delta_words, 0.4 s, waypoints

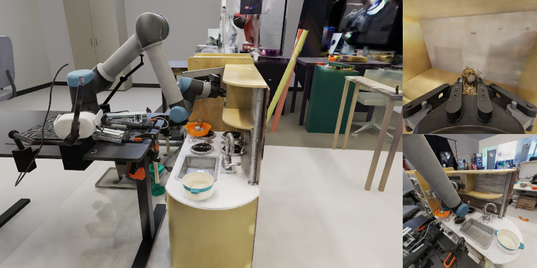R 180 315 1333, 94 24 25, 26 0 -97, 22. Camera 601, 0 37 93, 100 0 0

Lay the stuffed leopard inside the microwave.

R left 10 down 2 near 2 tipaway 0 open 21
